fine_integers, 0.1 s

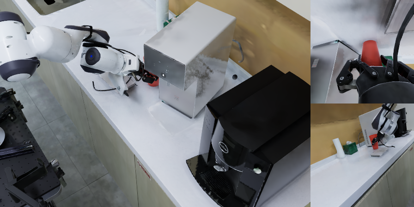R 716 -183 59, 76 -5 -65, 7 100 1, 71. Camera 79 -1126 1193, 37 53 -76, 82 -57 0
71647,-18252,5862,874,22737,-310,7118

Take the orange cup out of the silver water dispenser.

71537,-18392,5741,907,22723,-365,5062
